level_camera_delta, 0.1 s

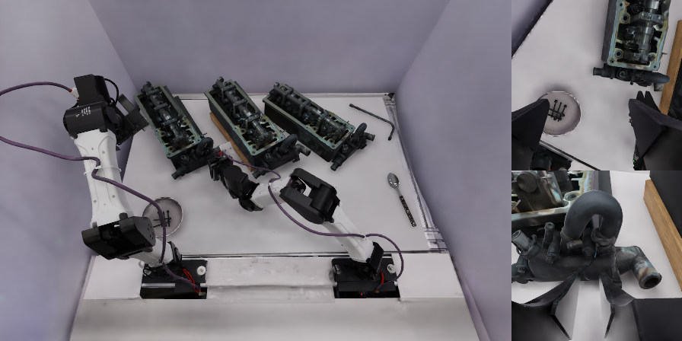R -166 885 547, -55 6 84, 83 15 53, 22. L -368 653 483, -26 80 55, 75 -19 64, 86. Camera 963, 0 87 49, 100 1 0

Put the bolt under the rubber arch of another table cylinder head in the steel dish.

R496498507501500502501 L500500500500500500500
